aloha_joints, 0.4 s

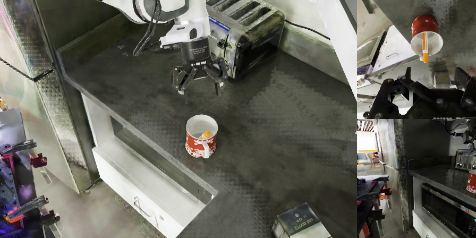R joints 29 43 -34 -86 -11 118 104, 692 -78 187, -7 -53 -85, 99 -13 0, 88. Camera 354 -712 963, 25 59 -77, 92 -39 0
[0.515, 0.754, -0.593, -1.504, -0.197, 2.065, 1.810, 1.00]

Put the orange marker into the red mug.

done
